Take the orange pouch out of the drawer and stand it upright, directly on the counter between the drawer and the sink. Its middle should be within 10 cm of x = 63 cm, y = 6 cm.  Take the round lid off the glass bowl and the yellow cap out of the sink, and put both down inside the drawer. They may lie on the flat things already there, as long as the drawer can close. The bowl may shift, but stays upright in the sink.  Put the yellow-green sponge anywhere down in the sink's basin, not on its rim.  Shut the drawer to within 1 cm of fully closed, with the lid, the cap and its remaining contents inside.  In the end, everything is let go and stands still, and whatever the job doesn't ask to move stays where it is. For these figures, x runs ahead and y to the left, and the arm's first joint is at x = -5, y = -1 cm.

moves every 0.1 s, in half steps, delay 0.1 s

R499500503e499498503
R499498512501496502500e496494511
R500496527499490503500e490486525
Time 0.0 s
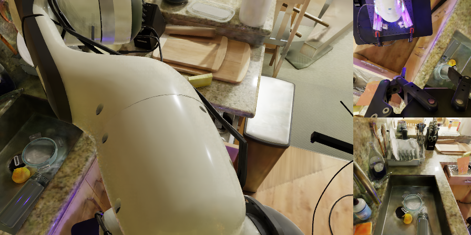C552 R455624353485597483404482481089e507569254

R500494545500482504500e483476542
R503492568499476507500e476466564
R507490589498470510500e469458585
R510492609498466510500e461454605
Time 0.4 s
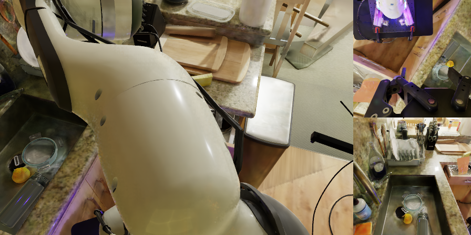C552 R455624357484597482406480473089e506566258

R515498627498462510500e455452624
R520506642498458510500e451456639
R526516655499454512500e449462653
R535526664499452512500e449470665
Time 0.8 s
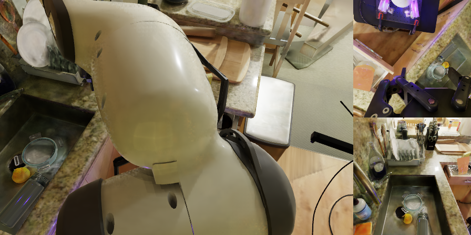C552 R457625372482596479414475456089e501561272

R543538671501450511500e449482674
R552552675500448509500e448494681
R560564676502446508500e450508686
R567576677502444508500e456524688
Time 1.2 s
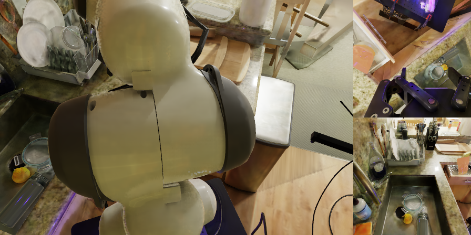C552 R463631394482595475428470437089e495558293

R576588672501444506500e460538688
R581598665501444506500e465552683
R587604655500444504500e469564675
R589610646501444502500e473574664
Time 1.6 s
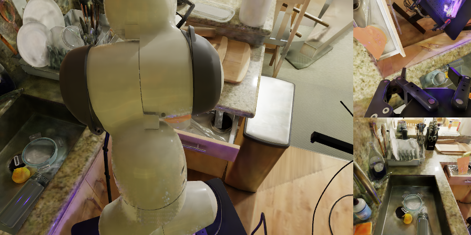C552 R474646416484594471449467421089e490562317

R587610633501444502500e476582653
R587610620501446502500e481588640
R587606606500448500500e487590625
R583600595498452501500e491590612
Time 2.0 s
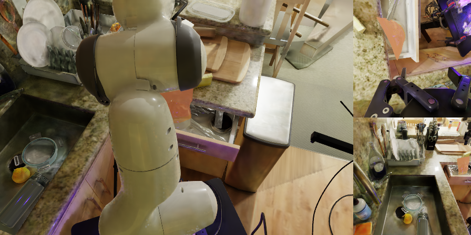C552 R486664432490594467472466410089e487572337

R577590582498456501500e495586597
R569578570499460498500e498580581
R559564560499466498500e499568565
R547546548499472498500e500556549
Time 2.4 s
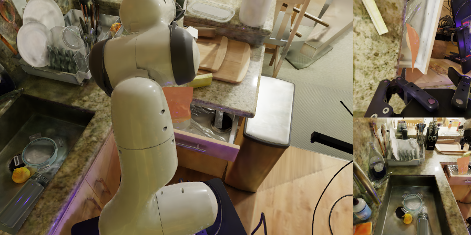C552 R496679441496593464491464407089e486583350

R537526537502478499500e500540536
R526510529502486499500e500526522
R520498521502490499500
R513492518502494499500
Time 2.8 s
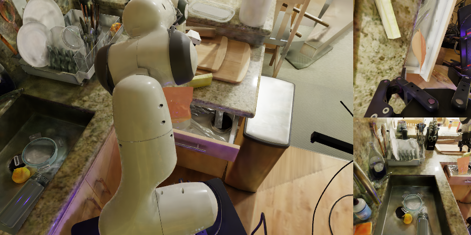C552 R500685444499593463499463407089e485588355

R512490514
R510492511
R512492510
R510494506
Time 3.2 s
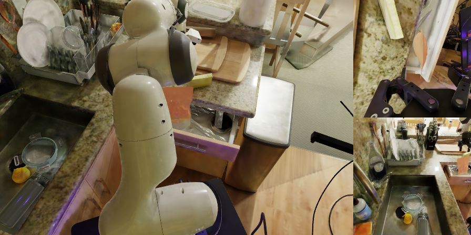C552 R500684445500593464500464407089e485589356

R506496504
hold
hold
hold
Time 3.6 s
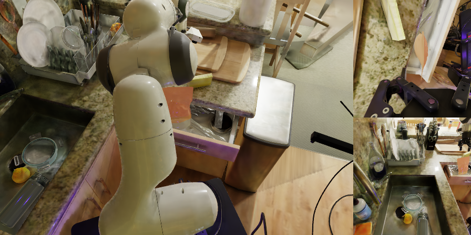C552 R501684446500593464501464407089e486589356

hold
hold
hold
R506524490500500500478
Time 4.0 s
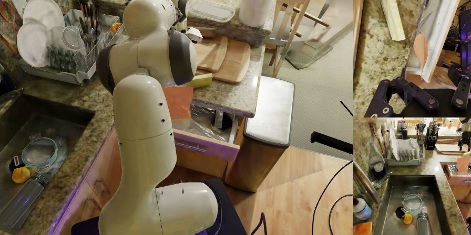C552 R501684446500593463501463407089e486590356

R512548483500500500478
R516570474502500499461
R518584473502502499470
R512590467503502501480
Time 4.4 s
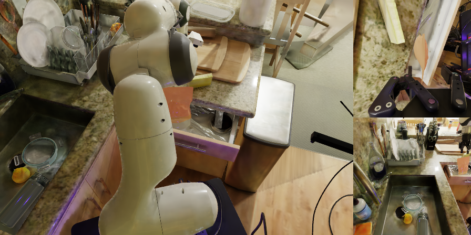C552 R503689444500593462501462407061e486590357

R507590465504500500490
R500574469
R495560473
R488534481505500502460
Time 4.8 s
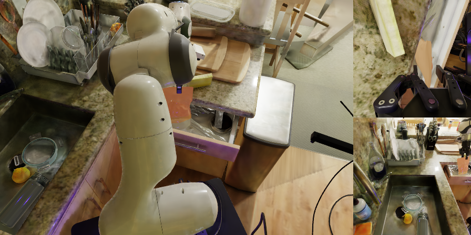C552 R506701440501592462500462408045e485591358

R487518488505500502460
R487508493505502502460
R487504496505502502468
R488504495505502502477
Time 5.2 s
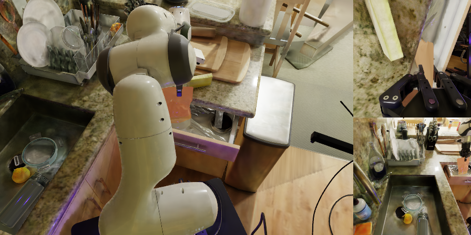C552 R506704439502592462501462408017e485591357

R488504495505502502487
R488504495
R488502495
R490502494
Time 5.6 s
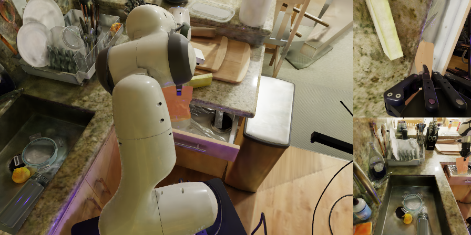C552 R506704439502593463501463407004e485590357

R491502496
R493502495
R494502496
R497502499
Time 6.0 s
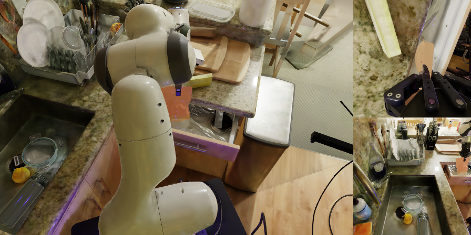C552 R505704439501593464501464407004e485589356

R498498479496502502496
R498492456
R500488437494500501496
R500484424491500500496
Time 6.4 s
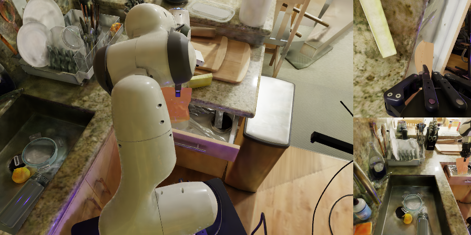C552 R504704436500593463501463407004e485588355

R503458440495502498496
R508434458
R514392479498512496496
R519356493499522494496
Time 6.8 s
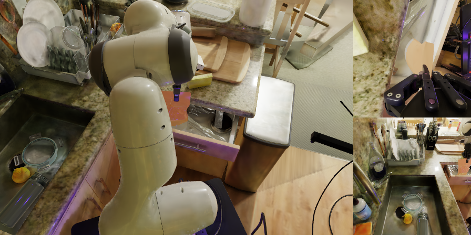C552 R502701428497592461499461408004e485582350

R522330495497526495496
R522318500497524495496
R521316501497520495496
R519322502497518495496
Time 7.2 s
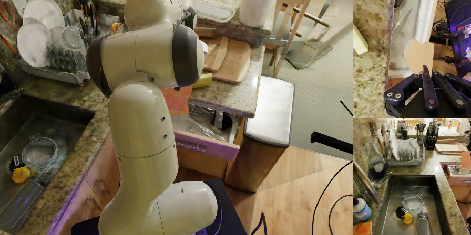C552 R503680427492592462488461409004e487576343

R518372504497512495496
R518420504497508495496
R518460504496504493496
R517480503495502494496
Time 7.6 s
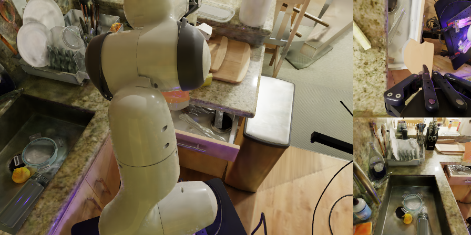C552 R503663427490592463482462409004e489572338

R517482503495500494496
R518482504495500494496
R520484508497500495496
R518486509499500494496
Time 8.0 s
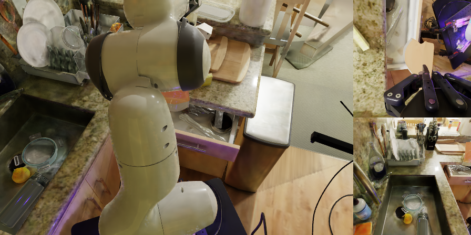C552 R504662427490592462482460410004e489572339

R513492507
R506496504
hold
hold
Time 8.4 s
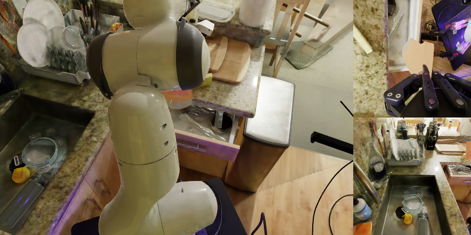C552 R506661428492592461481461410004e489573340

hold
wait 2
R471500508500510500496
R441500516500520500496
R420500524501524502496
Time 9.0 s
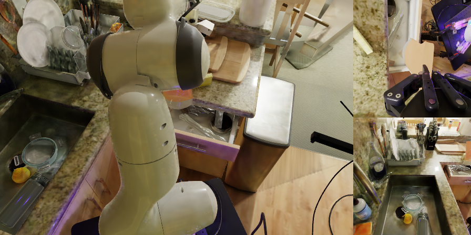C552 R505661428492592461478461411004e488573340

R402502532500528504496
R396502534500530504496
R403502533500530504496
R403502533500532504496
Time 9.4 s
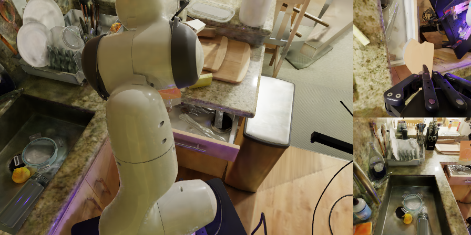C552 R493661431488592463466461414004e486574341

R399502535501534506496
R404502535501532506496
R402502536501534506496
R401502539502534504496
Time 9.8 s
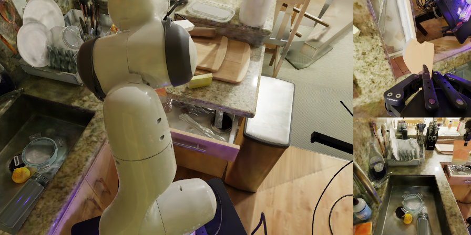C552 R479661435482592464454460421004e483576343

R404504541503534505496
R403504542503534505496
R400504546503534505496
R405504543504534504496
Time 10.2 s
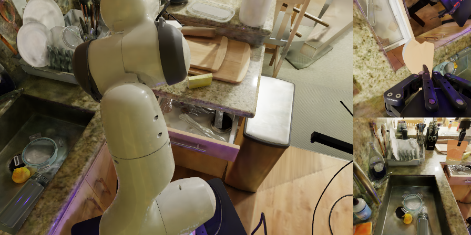C552 R466661439476591467442459429004e480577344

R404504544504534504496
R399504544504536504496
R404502541503534505496
R404502544503534505496
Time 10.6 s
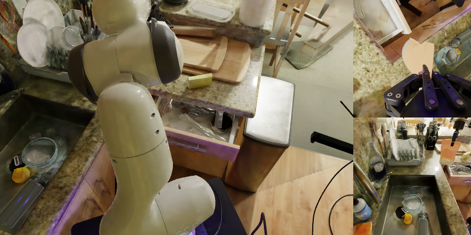C552 R453661443472592471432460439004e477579345

R402502545503536505496
R406502545503534505496
R404502544502526504496
R400502546502518504496
